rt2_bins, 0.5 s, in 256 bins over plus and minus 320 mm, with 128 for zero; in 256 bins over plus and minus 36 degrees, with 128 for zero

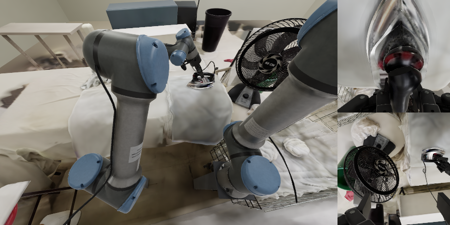R 261 -538 721, 47 3 -88, -3 100 2, 87. L 637 -212 147, 1 -53 -85, 99 12 -7, 31. Camera -49 3 660, 57 3 -82, 3 -100 -1

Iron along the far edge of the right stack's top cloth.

0 128 128 128 128 128 128 0 126 139 127 128 125 128 254
